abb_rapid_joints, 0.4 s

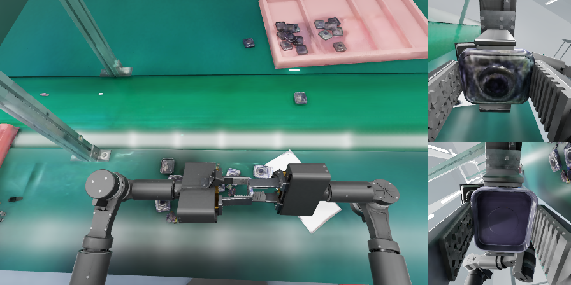R joints -81 103 105 -74 73 100 13, 479 -31 148, 0 100 0, -41 0 -91, 40. L joints -99 -114 94 -85 -67 85 59, 479 -10 150, 0 -100 0, -91 0 42, 47. Camera 367 45 636, 43 3 -90, 2 -100 -2
T_ROB_R: MoveAbsJ [-81.3,103.0,105.1,-73.7,73.1,100.2,13.4], vmax, fine, tool0;
T_ROB_R: g_MoveTo 40.3;
T_ROB_L: MoveAbsJ [-99.3,-113.6,93.5,-85.3,-67.1,84.6,58.9], vmax, fine, tool0;
T_ROB_L: g_MoveTo 46.9;

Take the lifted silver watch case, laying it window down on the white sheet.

T_ROB_R: MoveAbsJ [-81.3,103.0,105.1,-73.7,73.0,100.2,13.3], vmax, fine, tool0;
T_ROB_R: g_MoveTo 24.6;
T_ROB_L: MoveAbsJ [-99.3,-113.6,93.5,-85.3,-67.1,84.6,59.1], vmax, fine, tool0;
T_ROB_L: g_MoveTo 34.1;
